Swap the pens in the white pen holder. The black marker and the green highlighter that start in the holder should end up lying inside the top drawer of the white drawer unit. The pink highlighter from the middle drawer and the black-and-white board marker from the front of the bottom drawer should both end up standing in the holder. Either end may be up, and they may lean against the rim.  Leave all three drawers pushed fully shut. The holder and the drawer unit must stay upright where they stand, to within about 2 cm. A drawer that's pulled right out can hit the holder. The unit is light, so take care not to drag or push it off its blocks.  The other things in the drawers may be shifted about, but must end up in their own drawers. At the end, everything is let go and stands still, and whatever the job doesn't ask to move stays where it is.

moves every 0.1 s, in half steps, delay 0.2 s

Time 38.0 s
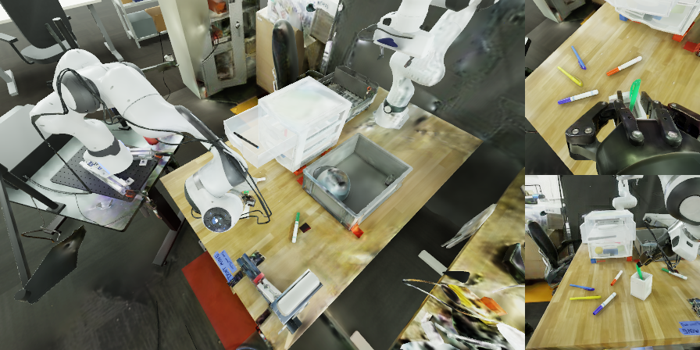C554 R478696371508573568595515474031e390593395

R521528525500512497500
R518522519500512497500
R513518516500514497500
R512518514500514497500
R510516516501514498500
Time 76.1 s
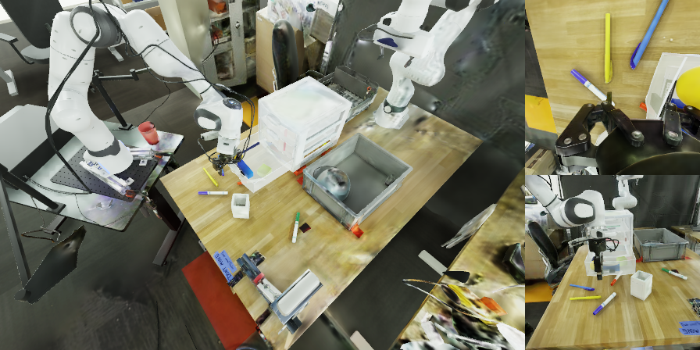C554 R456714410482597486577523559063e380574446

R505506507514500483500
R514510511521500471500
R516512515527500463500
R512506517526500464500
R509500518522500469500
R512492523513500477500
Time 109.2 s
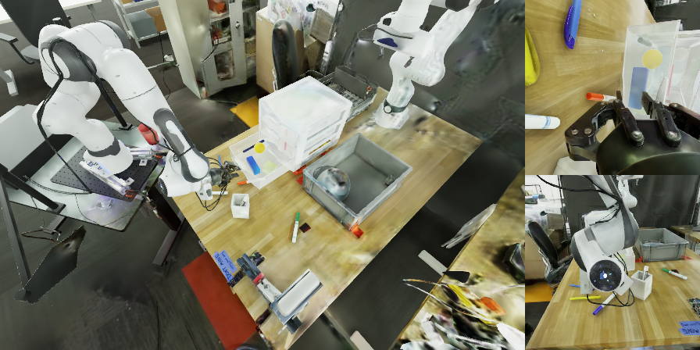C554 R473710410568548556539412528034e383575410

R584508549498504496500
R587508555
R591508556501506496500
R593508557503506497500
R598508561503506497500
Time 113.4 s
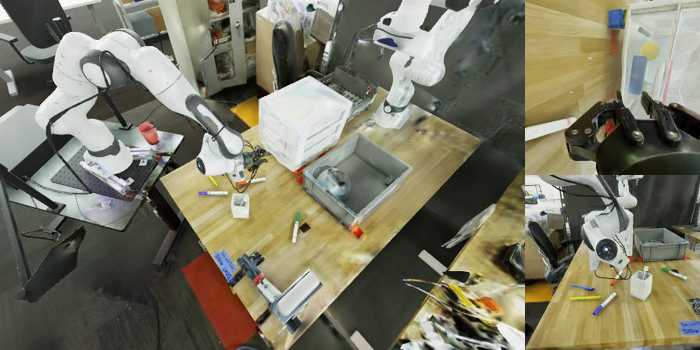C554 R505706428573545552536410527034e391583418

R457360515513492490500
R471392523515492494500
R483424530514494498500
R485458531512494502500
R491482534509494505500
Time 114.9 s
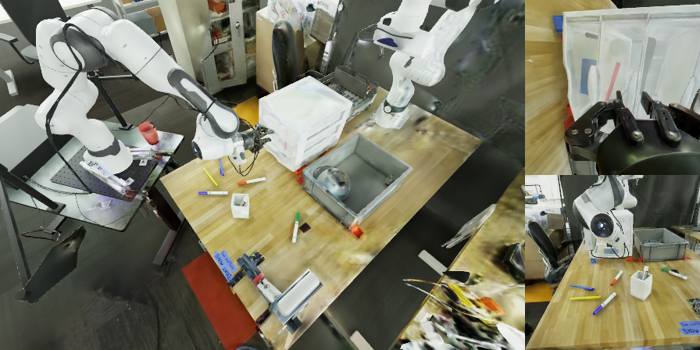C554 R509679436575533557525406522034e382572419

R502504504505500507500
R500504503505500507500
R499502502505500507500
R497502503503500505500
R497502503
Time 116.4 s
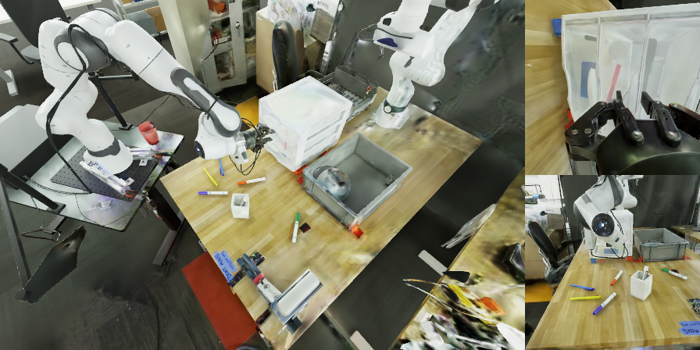C554 R510680437574534557527406521034e383573421

R500500500500500500466
R500500500500500500469
R500500500500500500479
R498506499499500502486
R498506499499500502486
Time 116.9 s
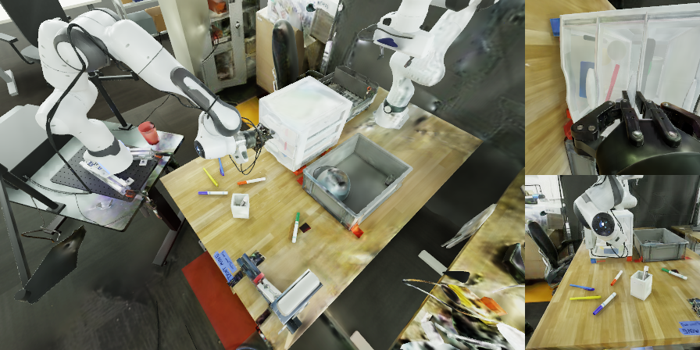C554 R510679437574534557527406521014e382572420

R498506499499500502486
R498506499
R498504499
R498504499
R498504499
R498504499
R498504499
R483504489
R469504478
R446504459
R421504442
R418504439
R407504430
R401506428
R409506434
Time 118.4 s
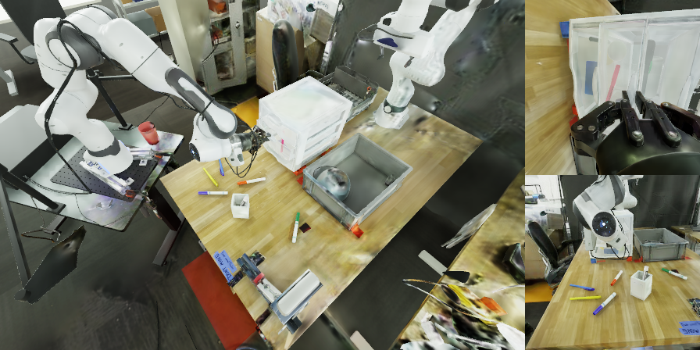C554 R505679433574535558528406521014e380570419

R403506432
R400506430
R408506436
R403506432
R402506431
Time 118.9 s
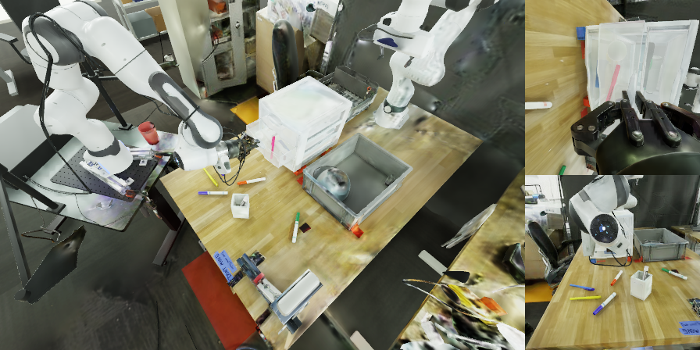C554 R492679423573535558528406521014e374565415

R408506439
R411506441
R419504448
R427504454
R435504460
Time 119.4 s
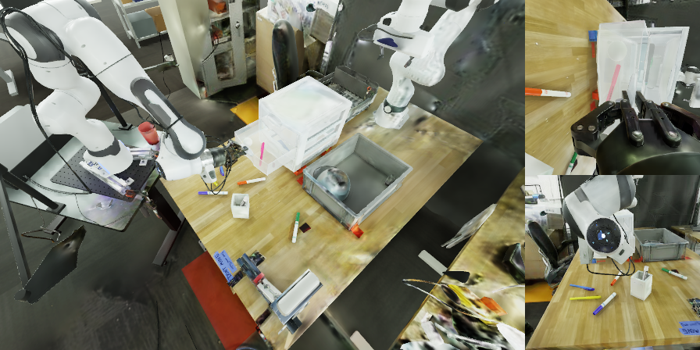C554 R480680413573536558528407521014e369562412

R443502469
R449502474
R454502478
R458502479
R459500480
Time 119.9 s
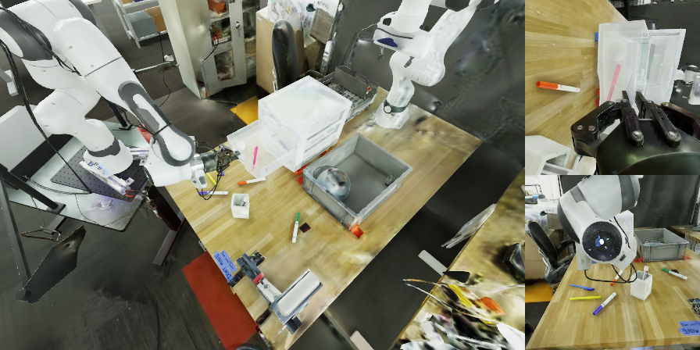C554 R473680407573536558529407521014e366560410

R461500481
R460500483
R464500487
R469500491
R474500494
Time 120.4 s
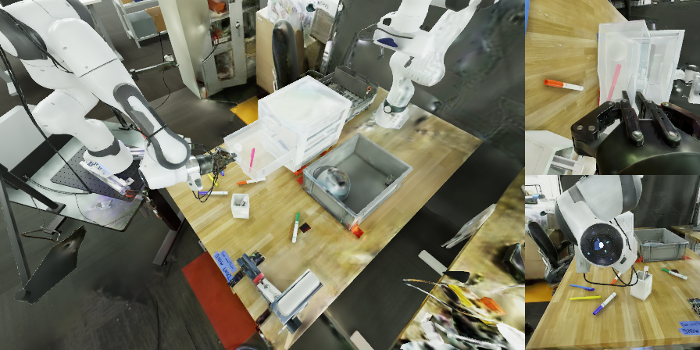C554 R470680405573536558529407521014e364560409

R477498494
R478498495
R478498495
R478498495
R478498495
R478498495
R478498495501502496518
R478498495501502496517
R478498495501502496517
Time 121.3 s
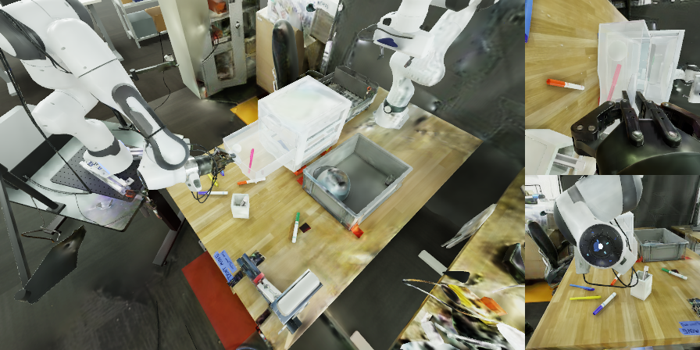C554 R469680404573536558529407521014e364560409

R480496496501500496509
R486492502501500493500
R492488504501500493500
R495486506502500494500
R498488509
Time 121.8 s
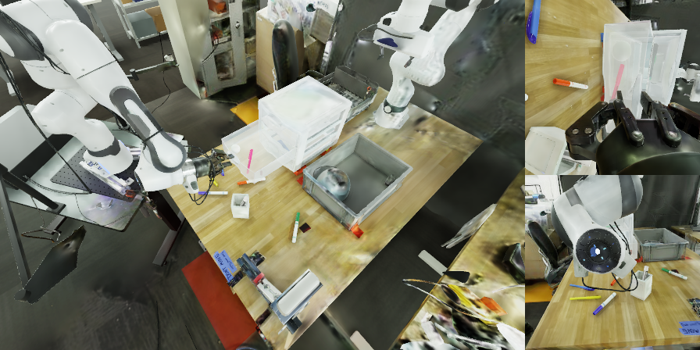C554 R467682402574537557530407521032e364560409

R501488508
R503490505
R506490502
R510490500
R510490498
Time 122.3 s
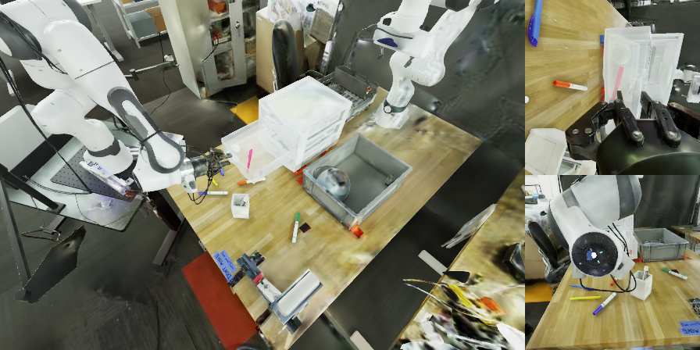C554 R465681404574535558528406521032e363559408

R490484484
R470478468
R460462463497508510500
R454446465492512522500
R468436482491520537500
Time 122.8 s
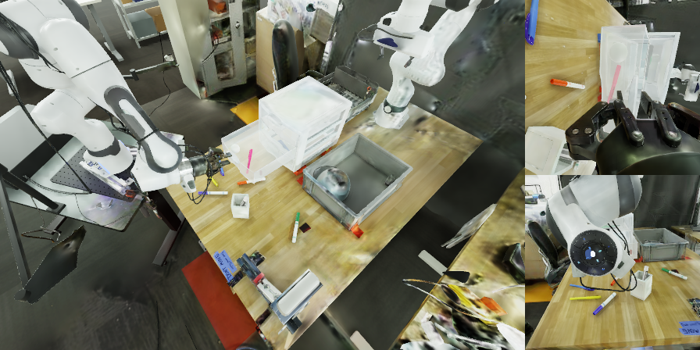C554 R465679402575534557527406521032e360558409

R486428502488524544500
R501426518487526548500
R509432528485526550500
R513444526485528550500
R516454521485530550500
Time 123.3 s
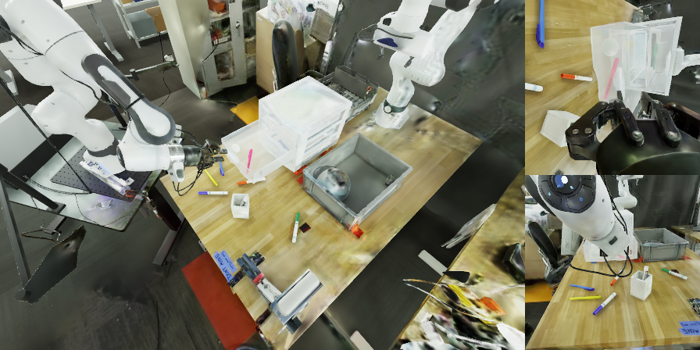C554 R462667400572555544551416521032e345551416

R525468520487532548500
R536476519485534547500
R546488519486532543500
R546496514488528531500
R551504516489528530500
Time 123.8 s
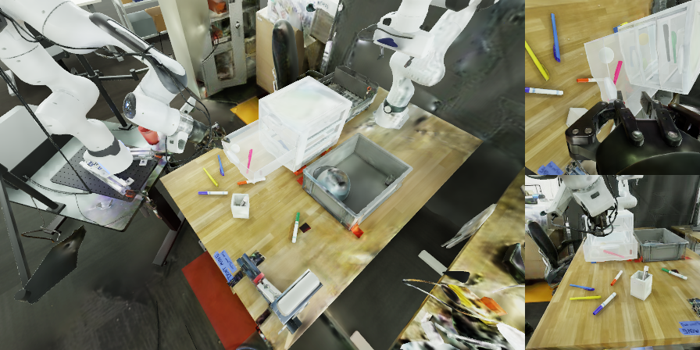C554 R464661406558576530574436518032e337548421

R548510508491522521500
R560522515490524525500
R557522512492520519500
R569534522490524525500
R578542534491526531500
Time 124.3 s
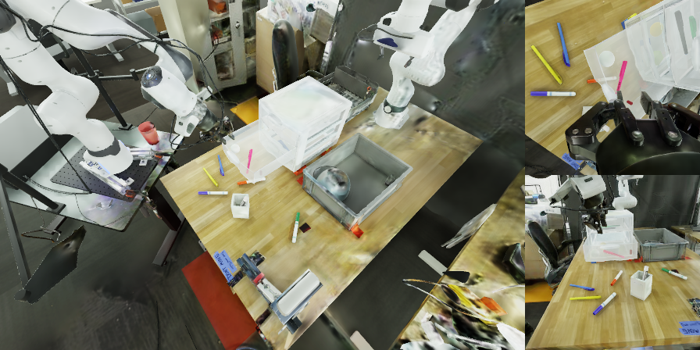C554 R467661410546587518587452512032e339549422

R581548542490526535500
R575542537492522529500
R573538531491520527500
R565534521493520525500
R560530515492518522500
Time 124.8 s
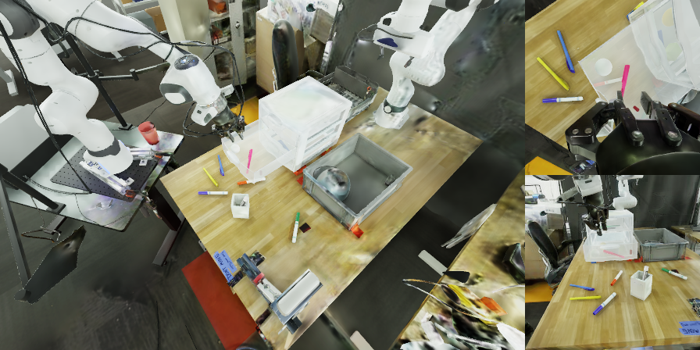C554 R475667417532595508595468503032e350552423

R555526511492516519500
R549522509492514517500
R542518503493510512500
R539516503492508509500
R534514502492508509500
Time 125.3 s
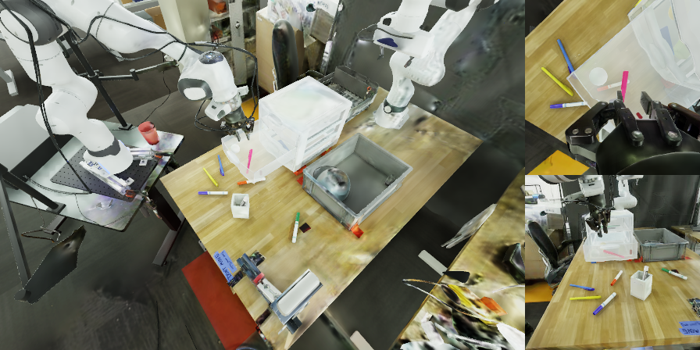C554 R480671421521598504598479496032e360556423

R534516502492508509500
R535516505491510511500
R535516505492508509500
R532514502492506507500
R528512497493506505500
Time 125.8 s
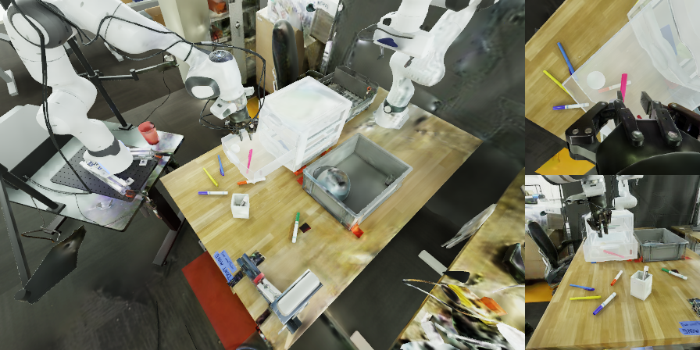C554 R482672423516599502599484493032e364558424

R523510493492504504500
R522508492493504502500
R521506494493504502500
R519506495493504502500
R518506497495504503500
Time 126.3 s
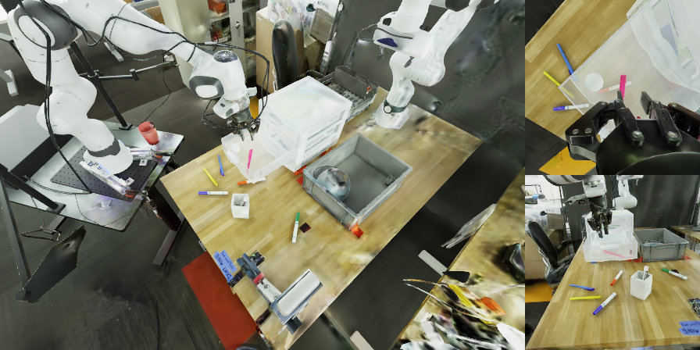C554 R484673423515599501599486492032e366559424

R514506498
R508504499
R504502498
hold
R497496500
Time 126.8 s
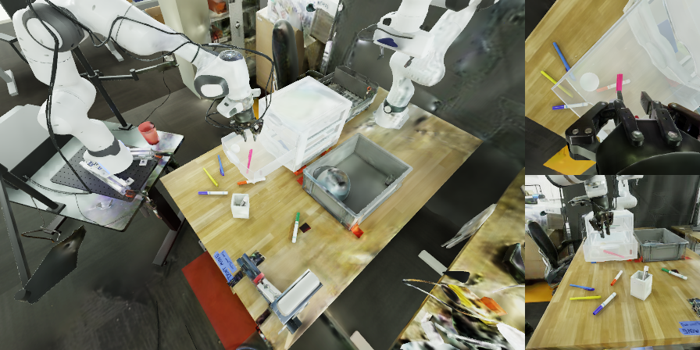C554 R486674423513599498599487491032e368561425

R496496502
R496496502
R496498502
R494498501
R494498501
R494498501
R494498501
R494498501
R494498501
R494498501
R494498501
R494500501
R496500502
hold
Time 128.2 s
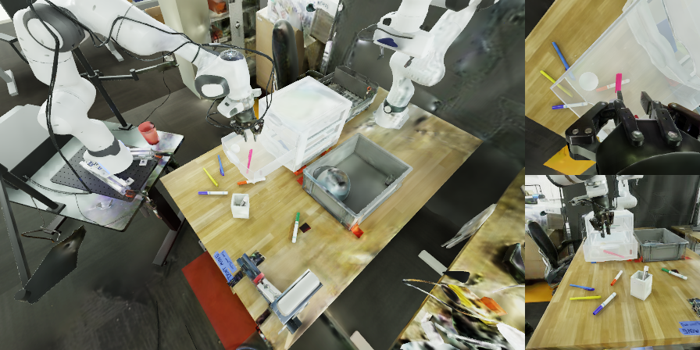C554 R486674423513599498599487491032e369561425

hold
hold
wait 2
R499524507501502498500
R496548512501506498500
R497570510
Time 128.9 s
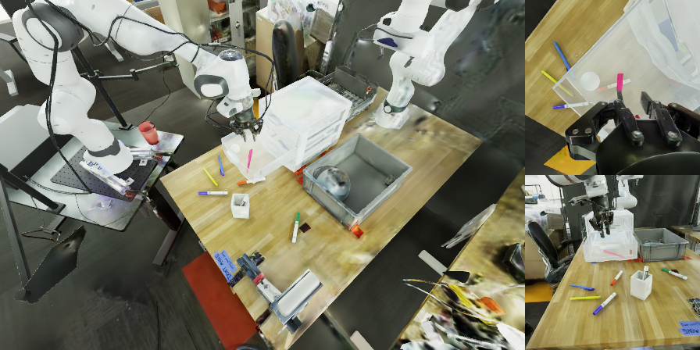C554 R486674423513599498599487491032e368561425

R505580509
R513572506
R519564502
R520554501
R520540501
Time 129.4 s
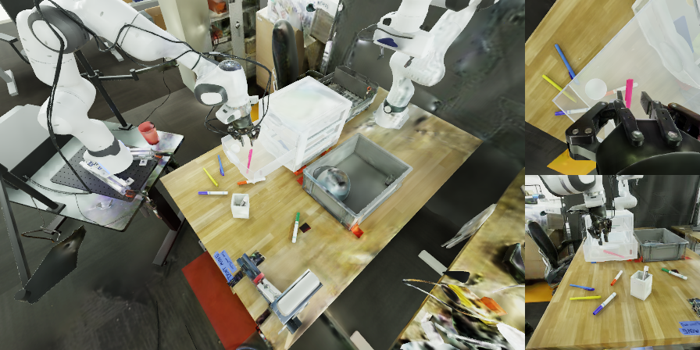C554 R483684424511599498599489489032e371562426

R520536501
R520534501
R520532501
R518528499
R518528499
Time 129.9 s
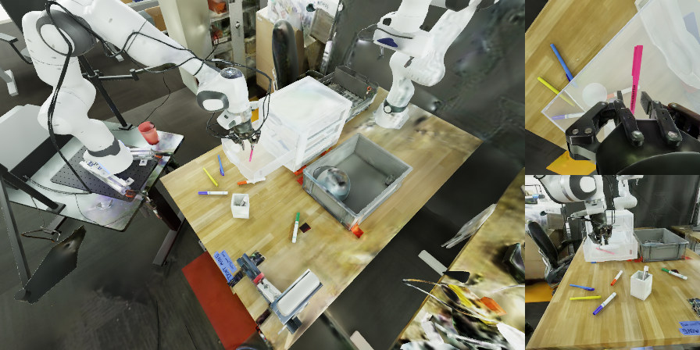C554 R483689424511599498599489489032e373564426

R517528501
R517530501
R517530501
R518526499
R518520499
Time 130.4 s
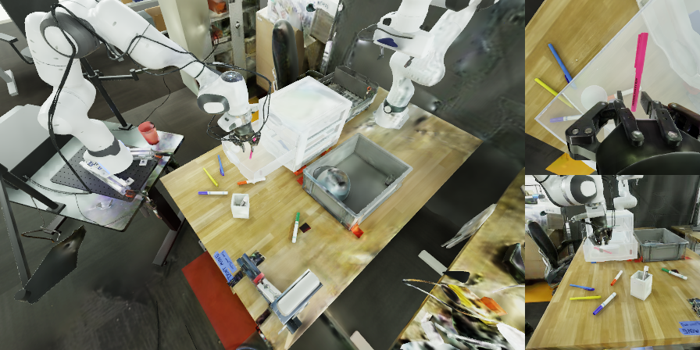C554 R483692424511599498599489489032e375565426

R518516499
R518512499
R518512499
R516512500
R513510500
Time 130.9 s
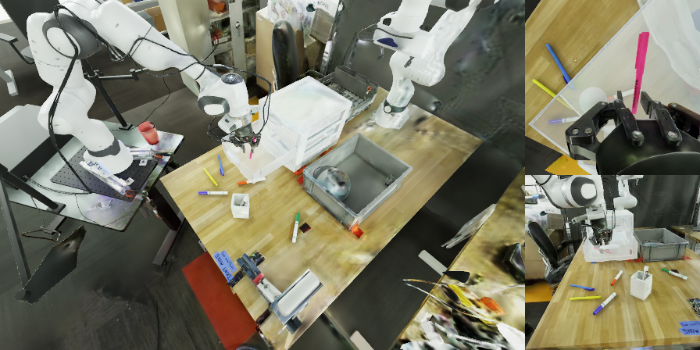C554 R483694424512599498599488489032e376566426

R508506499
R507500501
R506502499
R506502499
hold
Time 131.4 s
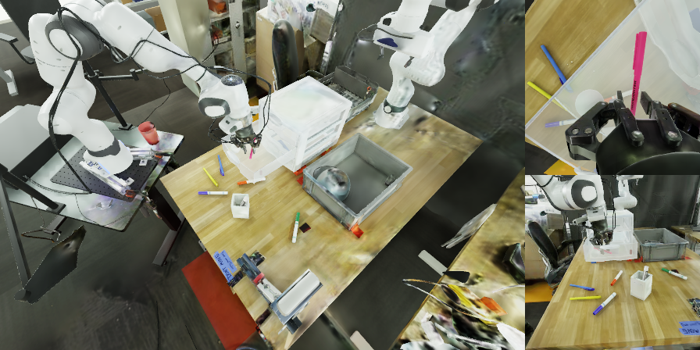C554 R485695424514599498598486488032e377567426

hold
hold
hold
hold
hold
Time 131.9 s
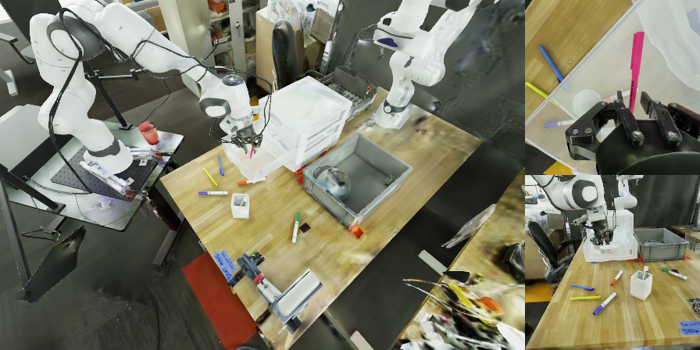C554 R486695424514599498598486488032e377567426

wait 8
R497494497506500502500
R497486497512498504500
R498486496525498507500
R499484494537494509500
R503484493544494510500
R508482491549492509500
R511480493551492507500
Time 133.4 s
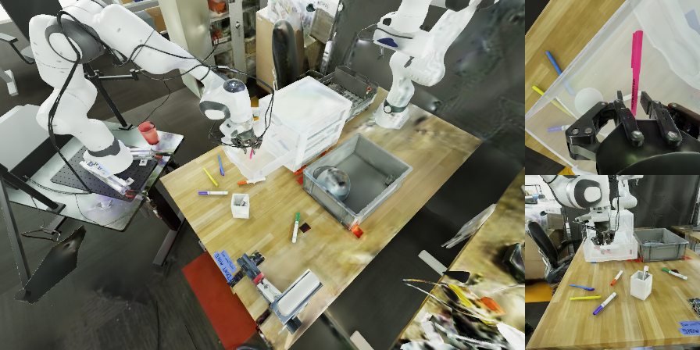C554 R484695424510599510598491485032e378568423

R513480497551492507500
R516478500549492506500
R516478503545492505500
R517486504534494502500
R516492505524494499500
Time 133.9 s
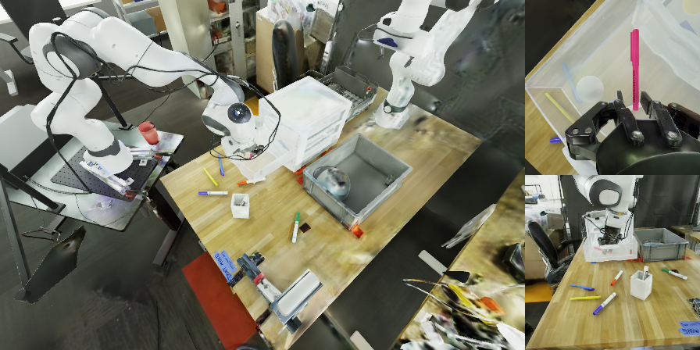C554 R484695421503592538599504485032e381572412

R514492508514494498500
R511494509508496496500
R508494506505496497500
R503494505504496498500
R502494504504496498500
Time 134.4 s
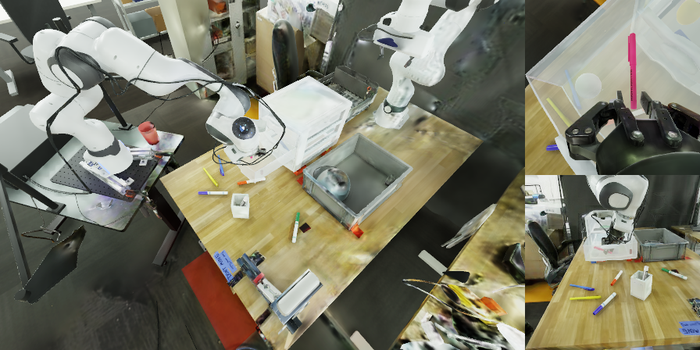C554 R486695421501587549599507486032e383576407

R500494503
R499494502
R500494500
R500494500
R500494500
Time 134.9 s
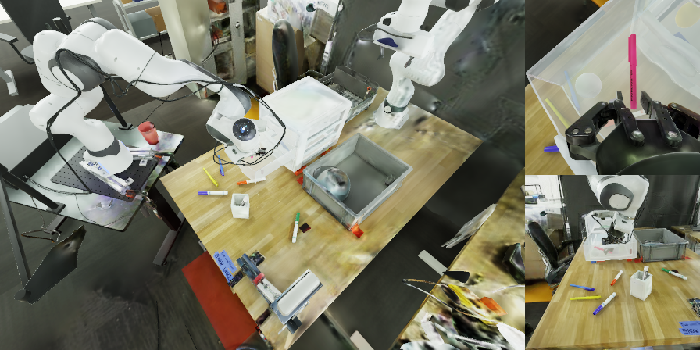C554 R486695421501587550599506487032e383576407

R500494500
R500494500
R500494497
R500496497
R500496497
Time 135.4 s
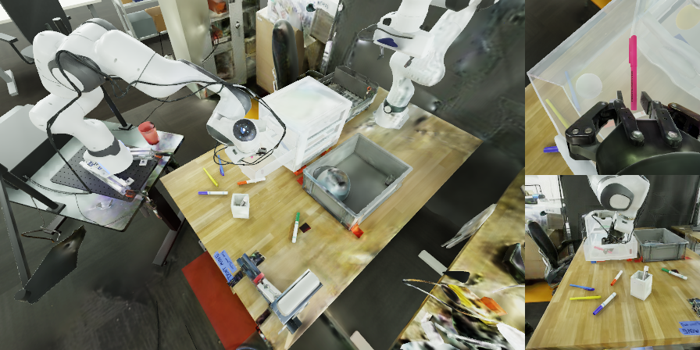C554 R486695422501586551599506488032e383576406

R497496497
R497498497
R497498497
R497498497
R497498497
R497498497
R497498497
R497498497
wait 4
R496502499
R497502500498500499468
R497504500498500499468
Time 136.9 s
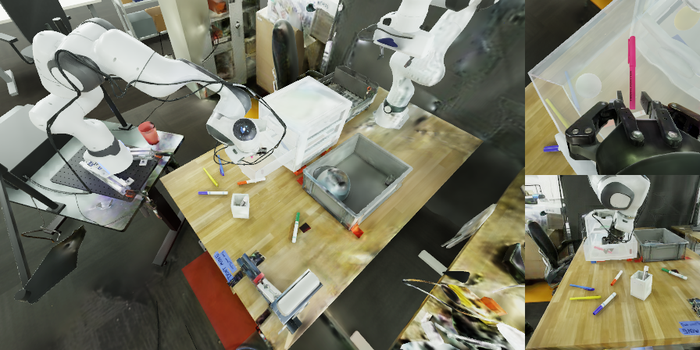C554 R486694421501586551599506488032e383576406

R497504500498500499472
R497504500498500499481
R497482500498500499490
R500460500498500499490
R500424500498500499490
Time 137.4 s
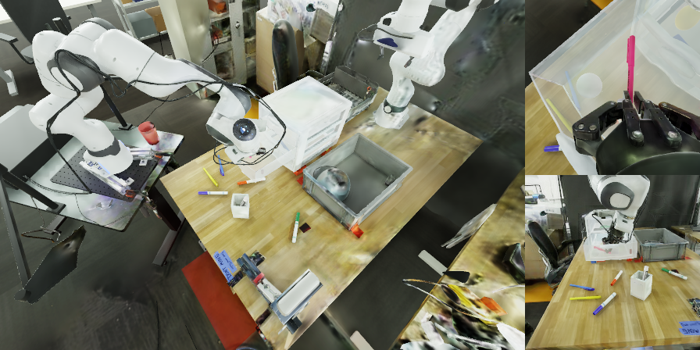C554 R486694421501586551599506488009e383576406

R499398502
R494370495497500500490
R492354488496498502490
R479366460484488500490
R469384434476480498490
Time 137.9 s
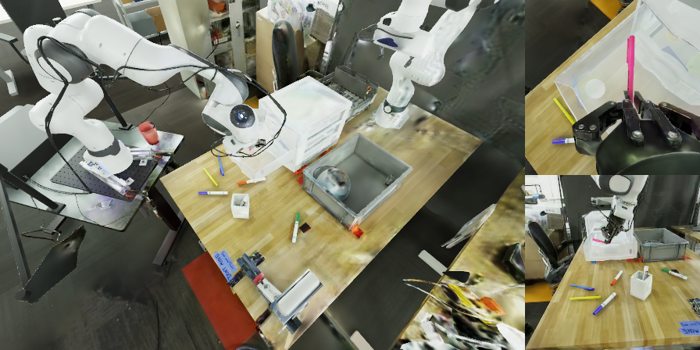C554 R486680421502587550599504490009e378570408

R464414420470476496490
R466438418470474496490
R470460435475476496490
R471468438477474494490
R466470437475472493490
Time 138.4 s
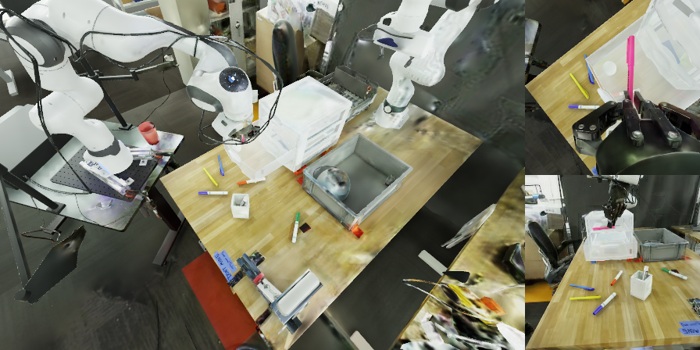C554 R480660408498594534600502501009e368562411

R468472444478474495490
R468470438472472493490
R469468434469468491490
R474474433464466487490
R483480438463464483490
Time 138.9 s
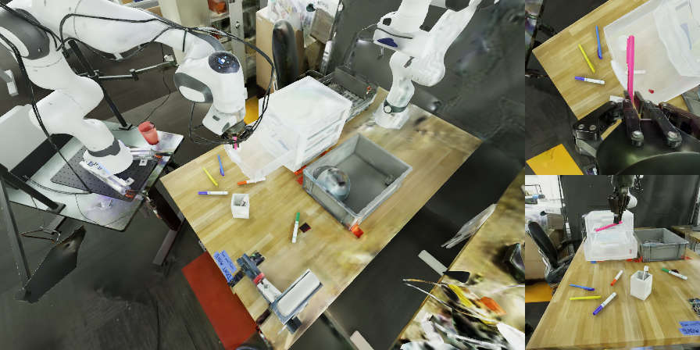C554 R474654395497598517599501516009e362558412

R493492445459464480490
R499502453459464480490
R509510461459466477491
R512516466459466477490
R518520471460466476491
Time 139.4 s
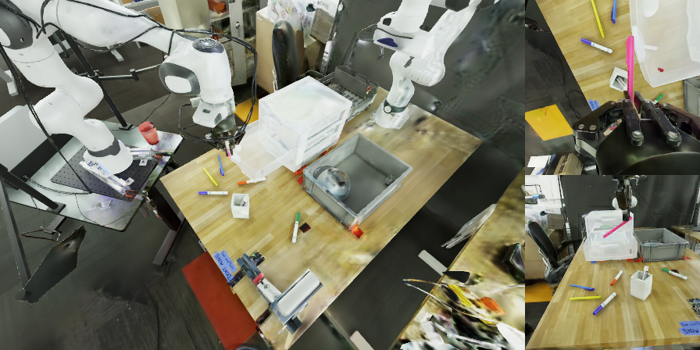C554 R470651381505599489593500537009e354554416

R520524475460468476491
R525526479462470474491
R528530484463472473491
R531530487463472473491
R533532491464472471491
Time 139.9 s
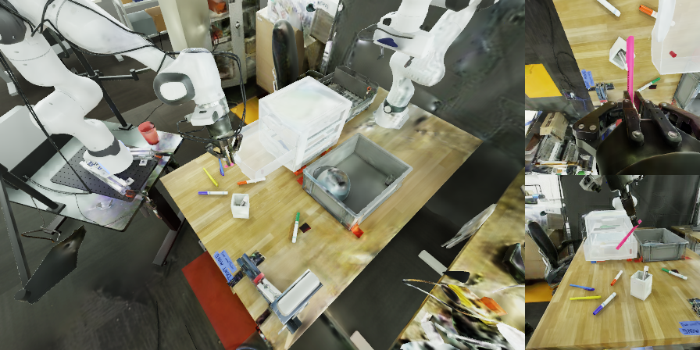C554 R472655374520592467585501553009e350552417

R535532492466472472491
R539536493467472474491
R541544494470474476491
R542550498476478478491
R542550503484482482491
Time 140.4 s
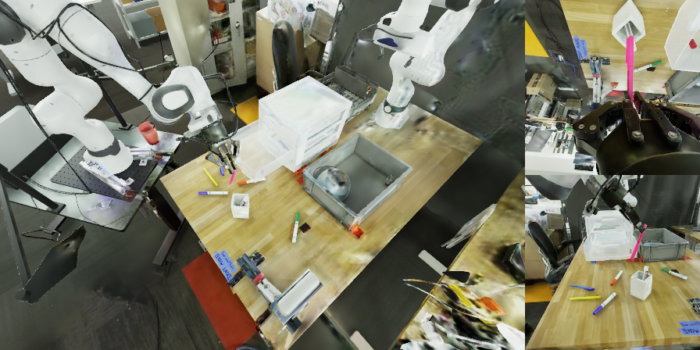C554 R475660369540576449574506567009e351552416

R541540507490486487491
R541532510496490492491
R539526509499494494491
R539524509501494496491
R536526506501496496491
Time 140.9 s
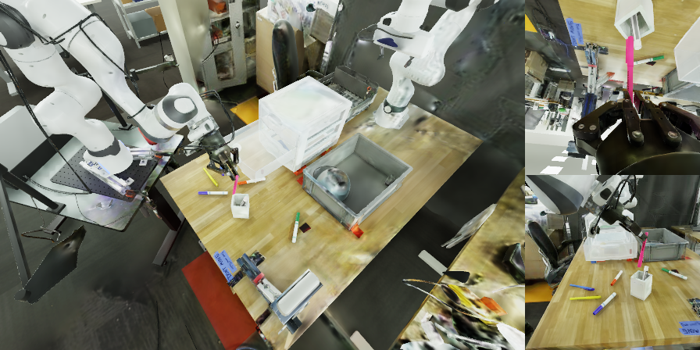C554 R476667368550566444569509572009e355554415

R535528505501496496491
R535530505501496496491
R533526506
R533520506
R533514506
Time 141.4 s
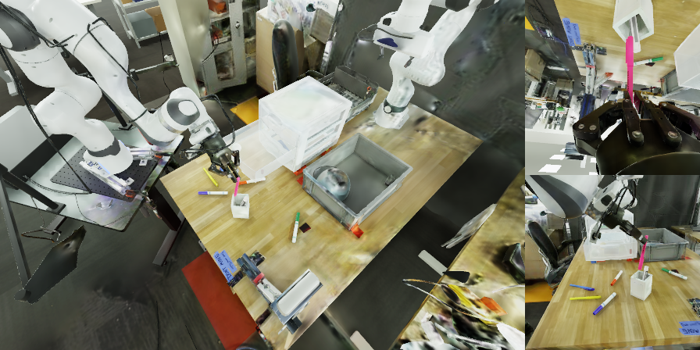C554 R476670368552565444568508573009e358555414

R532508505
R531508507
R526508506
R519508505
R512506502
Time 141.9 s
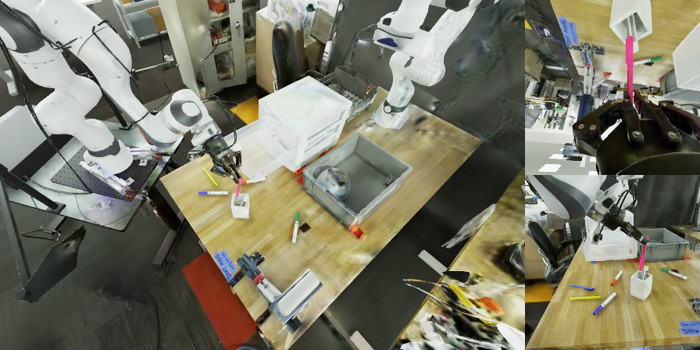C554 R479671368553565445568508573009e360556414

R504502501
hold
R496498502
R496498502
R496498502
